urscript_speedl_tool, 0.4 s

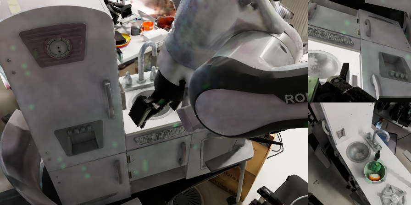R 6 422 427, -25 94 25, -78 -4 -63, 88. Camera 737, 0 67 74, 100 0 0

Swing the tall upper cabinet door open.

speedl(in_tool([-0.085, 0.031, 0.078, 0.10, -0.38, 0.07]), a=5)
rq_move(1)
